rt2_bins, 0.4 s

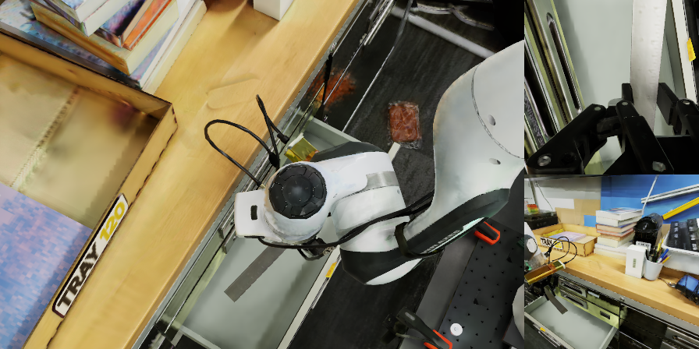R 450 117 229, 7 -17 -98, -97 23 -11, 26. Camera 316 446 1300, 20 -34 -92, -86 -51 0

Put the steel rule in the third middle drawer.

0 133 127 61 134 123 125 255
